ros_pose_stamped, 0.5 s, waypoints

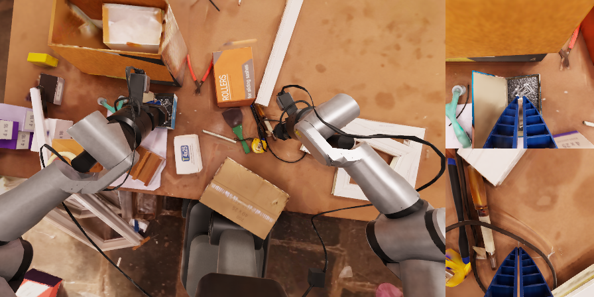R 431 -142 20, 7 1 -100, 47 -88 2, 2. L 465 298 106, 49 -1 -87, -2 -100 0, 5. Camera 356 73 728, -3 0 -100, 8 -100 0
right_pose: {position: {x: 0.4312, y: -0.1416, z: 0.0204}, orientation: {x: 0.969, y: 0.244, z: 0.034, w: 0.002}}
right_gripper: {position: 0.0020}
left_pose: {position: {x: 0.4652, y: 0.2975, z: 0.1060}, orientation: {x: 0.967, y: -0.011, z: 0.253, w: 0.004}}
left_gripper: {position: 0.0054}

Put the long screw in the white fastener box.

right_pose: {position: {x: 0.4291, y: -0.1408, z: 0.0731}, orientation: {x: 0.969, y: 0.246, z: 0.036, w: 0.003}}
right_gripper: {position: 0.0000}
left_pose: {position: {x: 0.4570, y: 0.2950, z: 0.0651}, orientation: {x: 0.968, y: -0.011, z: 0.250, w: 0.006}}
left_gripper: {position: 0.0182}
